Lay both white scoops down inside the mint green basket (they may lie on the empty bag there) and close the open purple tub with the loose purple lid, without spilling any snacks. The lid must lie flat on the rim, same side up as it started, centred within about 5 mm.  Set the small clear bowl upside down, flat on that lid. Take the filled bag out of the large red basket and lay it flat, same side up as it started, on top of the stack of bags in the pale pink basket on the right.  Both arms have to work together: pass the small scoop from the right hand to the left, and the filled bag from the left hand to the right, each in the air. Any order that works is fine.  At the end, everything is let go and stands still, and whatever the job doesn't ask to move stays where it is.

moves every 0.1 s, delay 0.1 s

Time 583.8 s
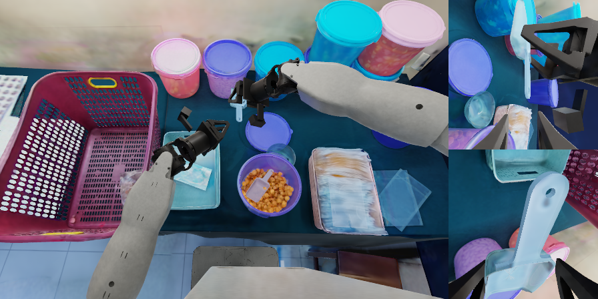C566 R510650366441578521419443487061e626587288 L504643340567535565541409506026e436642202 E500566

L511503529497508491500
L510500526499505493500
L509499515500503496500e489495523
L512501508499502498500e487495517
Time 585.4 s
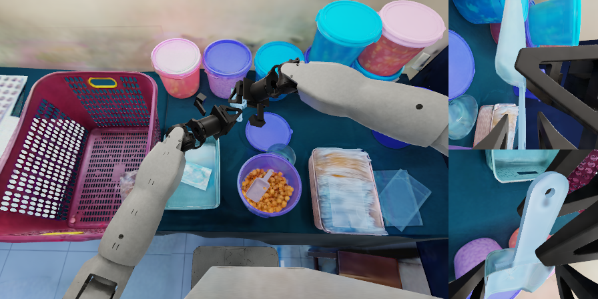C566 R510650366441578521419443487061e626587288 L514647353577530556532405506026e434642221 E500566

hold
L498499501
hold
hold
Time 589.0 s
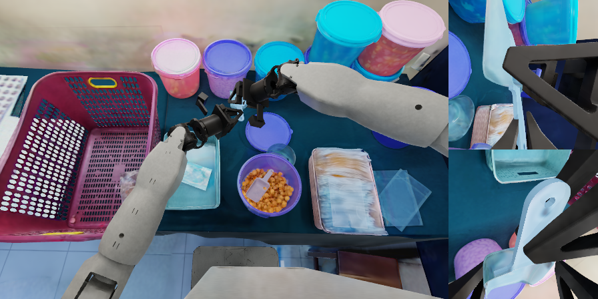C566 R510651366441578521419443487060e626587288 L515646354578528556531405505007e433642222 E500566

hold
hold
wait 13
R500499500499501500515
R500499500500501500515
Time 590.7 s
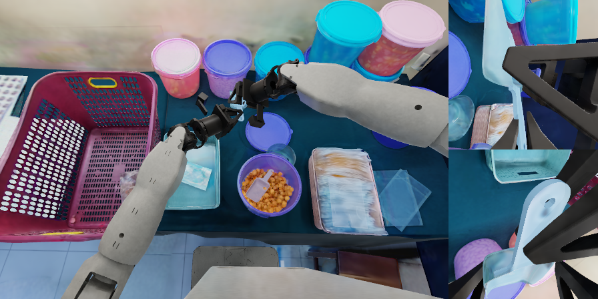C566 R510651366441578521419442487062e626587288 L515647354578528556530405505006e433642222 E500566

R500499500500500500510 L501498499500500500505
R501499501 L504495498
L504496499
L503497499
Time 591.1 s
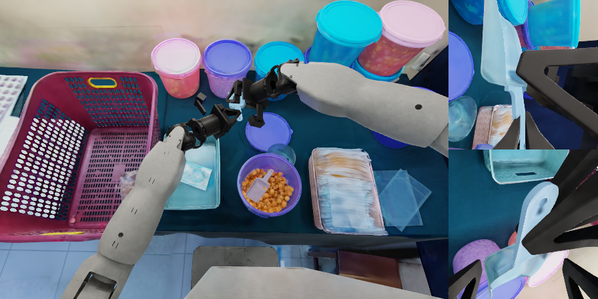C566 R510651365440578520420442487074e627587288 L514648354577529557531405506004e433642222 E500566

L502497499
R509488497 L501497499
R517477494 L501497500
R525474488498504498500 L501498500
R528475486497507497500
R523484477494511496500 L490506496498497506500
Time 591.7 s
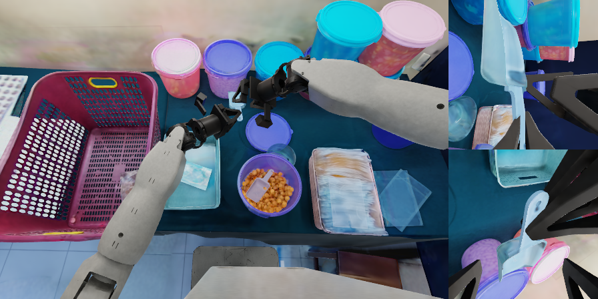C566 R516645361442579520418443492074e632584285 L514647354577529556531405506004e433642222 E500566

R519494470491514495500 L479513492497493513500
R516500468490514495500 L474516488497492516500
R514502467489514496500 L471519487496492516500
R515503467489515495500 L472517488496491516500
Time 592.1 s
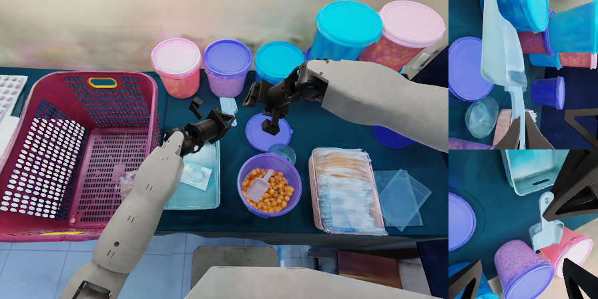C566 R523641351452585520415449514074e640581280 L507653351566544561546412513004e431641218 E500566

R515502467490514495500 L473515489496491516500
R516501467490514495500e511504485 L475515489496492516500
R516501468490515495500e510505485 L474516490496492516500
R515503466489515495500 L474516489496492516500
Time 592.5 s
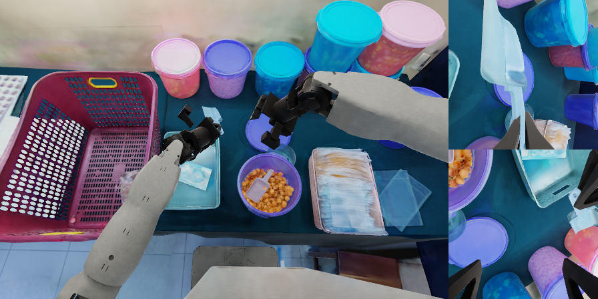C566 R529642338462591517418459539074e644582275 L496660347545561565563426525004e428640213 E500566

R515504464489514495500 L474516488496492515500
R515502466489514495500 L474520488496492515500
R516502467489515495500 L475524488496492516500
R514501471491513495500 L481529488497493514500e509501488
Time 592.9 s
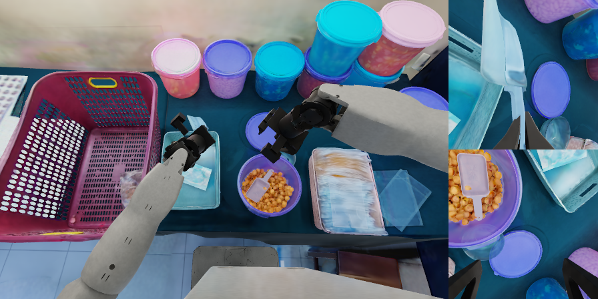C566 R535644325472596509426472561074e647583271 L486668343522572566574444536004e426640210 E500566

R512501474492511496500 L486532488498494511500e514503486
R510500479493510497500 L490534488497494508500
R510501479493510497500 L498535488497496505500
R511500478493510496500 L499535491498498504500
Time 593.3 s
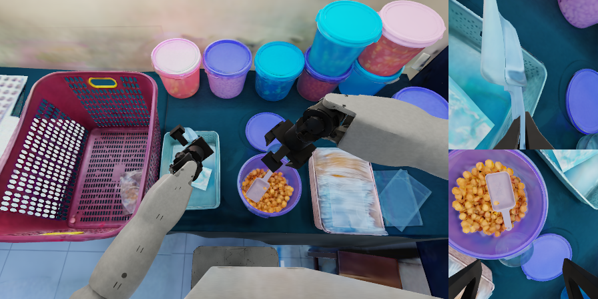C566 R539645315478598502436484575074e649583268 L480680339505576565579457544004e430641206 E500566

R511500477493509496500 L498535492498498504500e520504489
R510500478493509497500 L498535492498497504500e525505488
R510501477492510497500 L504538489498497503500
R510501478493510496500e504504489 L507537488498499502500
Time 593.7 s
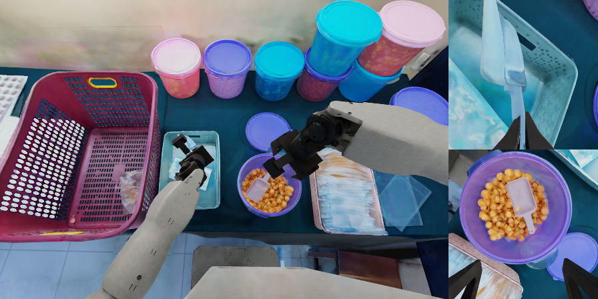C566 R543645307483598496446494584074e651583265 L478693337498577564580463547004e435642203 E500566

R507500486496506497500e502504492 L500522494
R502501493 L497516499500498501500e517502495
R501500497 L498516499500499501500e521502494
L504517497499499500500
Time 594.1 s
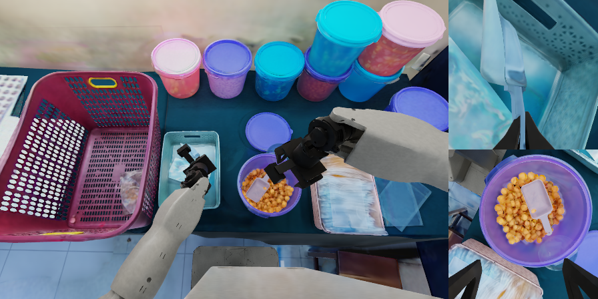C566 R545646302485598491452500588074e652585262 L477703334494577563580466549004e439643201 E500566

L508516495
L501509497
L498506499e510500497
L498506500e513500497
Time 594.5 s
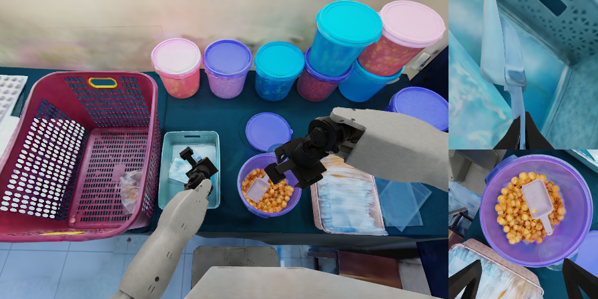C566 R545646302485598491452500588074e652585262 L479708334495578563580466549004e443644200 E500566

L502509499
L505510497
L502508498
L500506500
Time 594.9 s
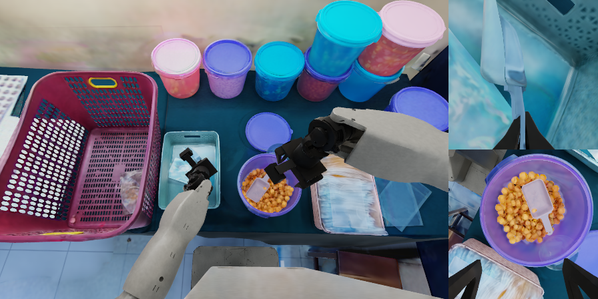C566 R545646302485599491452500588074e652585262 L479711333495578562580466549004e446644199 E500566

L501503500e508500499
Le508499499
L503500500
hold
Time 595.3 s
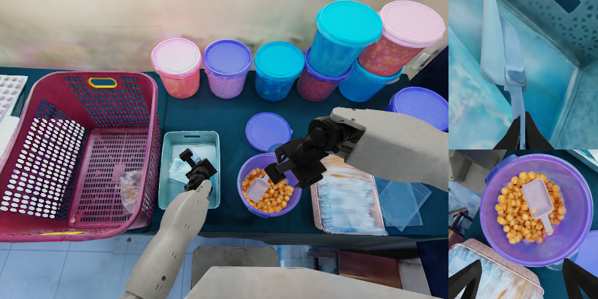C566 R545646302485599491452500588074e652585262 L479713334494578563580466549004e448645199 E500566

hold
hold
R496513501499493501495 L500499499500500501525
R493528501497486501495 L500499500500500501525
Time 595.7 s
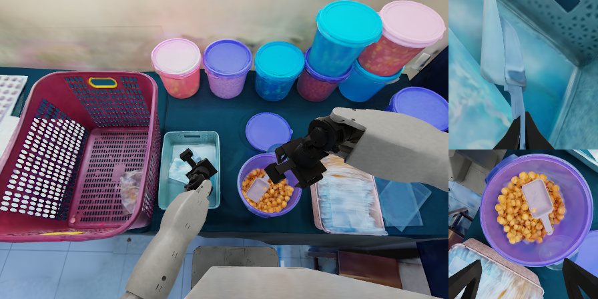C566 R545646302485598491451500587073e652585263 L479713334495578563580466549008e448645199 E500566

R493525501497488500492 L501499500500500500517
R490525499497488500492
R489527500498484501492 L499498500e508499497
R493524501498488500492 L500498500e509499497
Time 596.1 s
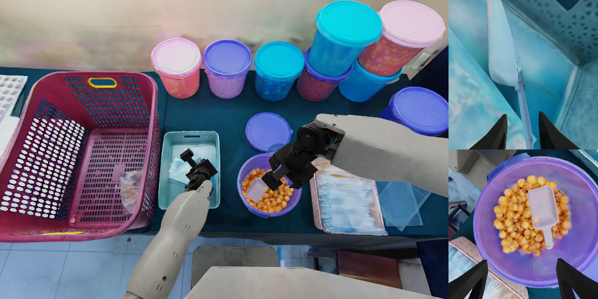C566 R543658302487598485436503576061e648589265 L479713334494578563580466549029e448645199 E500566

R492523501498490501492 L502493495
R491528502498488501492 L503486492
R494530501498489500492 L499485493
R493531499498493500492 L498483495500500501500
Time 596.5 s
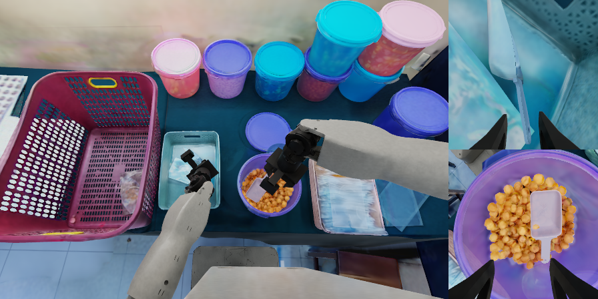C566 R542669303491598480424506565049e643593268 L480711332495578563580466549029e450644197 E500566

R494532499499496501492 L497481495500501502500e508497489
R497537500500498501492e489518494 L498478495501502503500e510497487
R498524497499499500492e493513494 L497486496
R498510494498500500492 L502479499501504504500
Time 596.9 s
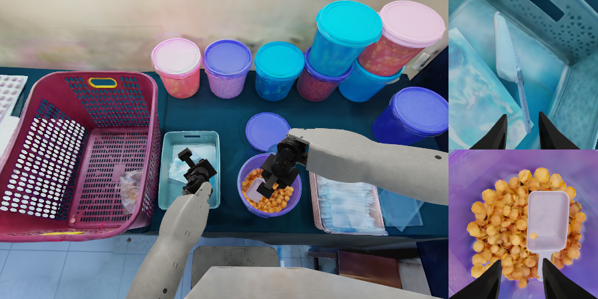C566 R541682303492597479421506561036e639597268 L479704330493577563582468548029e451644193 E500566

R496499497499499501494 L498468502502507507500
R497495503 L496460504503508509500e499497494
R497496502 L490460504503508510500e502497493
R498498500 L492461503503508510500
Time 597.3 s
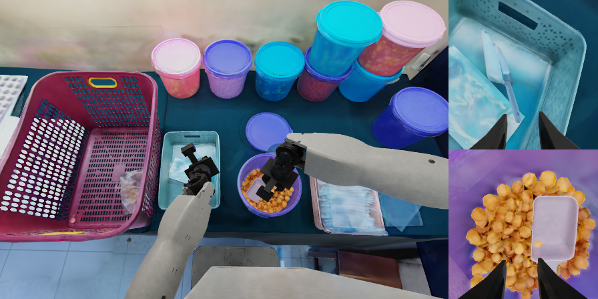C566 R541684302492597478421507561029e638599267 L479693331492575565589476539029e449644192 E500566

R498498500 L501463501503509508500
R499498500 L497462502503508509500e499498497
R499498500 L488461504503507511500e502498497
L493463503503506509500
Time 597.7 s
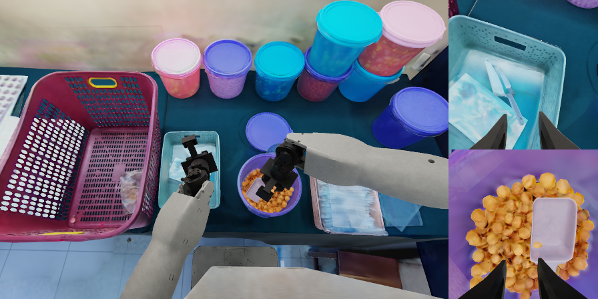C566 R541684301491597478421507560029e638599267 L478679331490572569595487527029e447643191 E500566

L502477501501505504500
L497481502501504505500
L492481503501504506500e502499499
L493479503502504505500e504499499
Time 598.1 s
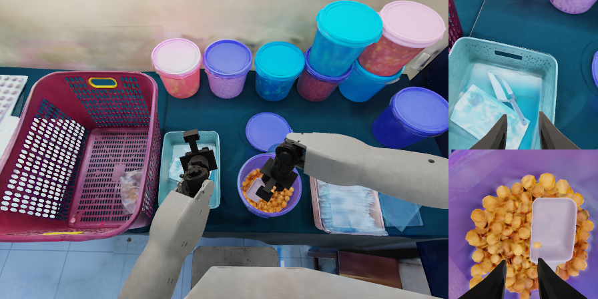C566 R540684301491597478421507560029e638599267 L479671331491570571598493520029e447643191 E500566

L497481502502502503500
L500486501501502502500
L498489501501502503500
L495489502501502503500
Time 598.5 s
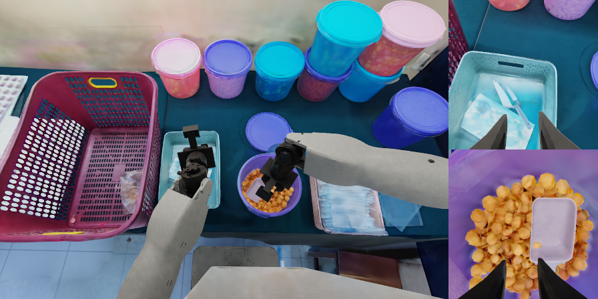C566 R540684301491597478421507560029e638599267 L479665331491568572599496516029e447643191 E500566

L495489502501502503500
L495488502501501503500e502499500
L496489502e504499500
L497493501
